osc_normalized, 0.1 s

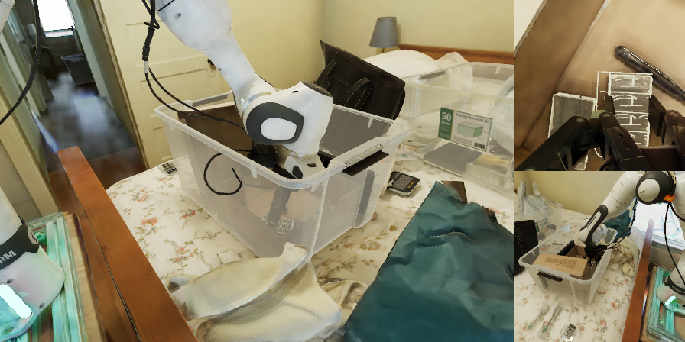R 530 -54 34, -23 14 -96, 74 66 -8, 35. Camera 189 -557 538, 44 74 -51, 84 -54 -5

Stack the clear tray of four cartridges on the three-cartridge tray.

[0.020, 0.033, 0.099, 0.004, 0.003, 0.031, 1.00]
